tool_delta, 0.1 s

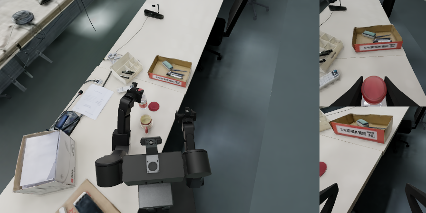R 152 1210 659, -6 36 93, 100 3 6, 99. L -146 1052 734, 42 40 81, 89 -2 -45, 31. Camera 1324, -2 87 50, 100 2 0

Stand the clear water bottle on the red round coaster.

L510537547478499511489
